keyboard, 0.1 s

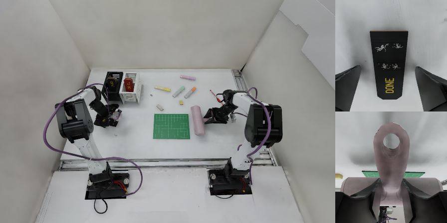R 236 798 427, -34 94 -2, 6 0 -100, 29. L -362 835 446, 30 95 -9, -24 -2 -97, 88. Camera 852, 0 85 52, 100 0 0

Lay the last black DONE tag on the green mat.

R> x29 L> r1 w1
